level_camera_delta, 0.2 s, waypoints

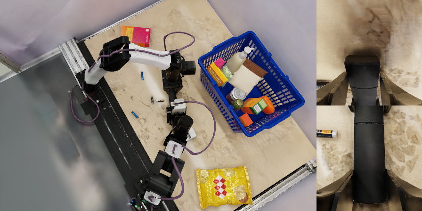R 73 1165 270, -10 48 87, 99 0 12, 38. L 62 1164 370, -1 100 -4, 99 2 11, 37. Camera 1184, -1 97 24, 100 1 0

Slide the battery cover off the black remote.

R500500500500500500462 L498500523505499500463
